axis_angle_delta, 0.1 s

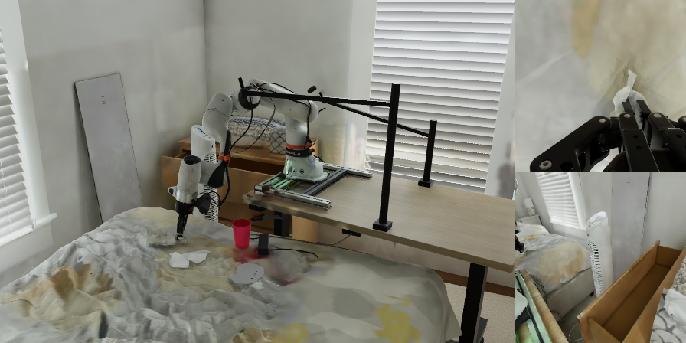R 151 715 119, 15 11 -98, -56 83 0, 10. Camera -1172 2116 1073, 52 -78 -33, -83 -56 0

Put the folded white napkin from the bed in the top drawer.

position: -0.3 -1.7 6.4; rotation: 0.39 -0.73 0.56 0.4; gripper: 0.0
